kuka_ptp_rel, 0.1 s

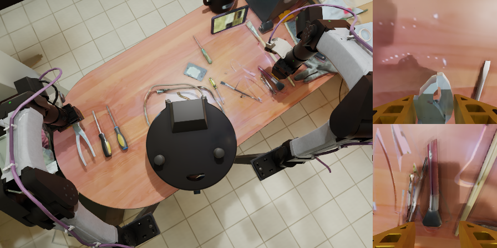R joints -26 100 72 -58 -1 -46, 293 -451 83, 6 -1 -100, 33 -94 3, 36. L joints 1 133 112 -66 1 -5, 461 319 49, 5 0 -100, 10 -99 1, 30. Camera 148 10 775, 16 -8 -98, -44 -90 0

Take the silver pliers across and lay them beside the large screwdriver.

R: PTP_REL {A1 0.04, A2 -0.19, A3 -0.10, A4 0.25, A5 0.00, A6 0.05}
R: GRIP(35.0)
L: PTP_REL {A1 0.01, A2 0.09, A3 0.14, A4 -0.10, A5 -0.05, A6 0.11}
L: GRIP(0.0)
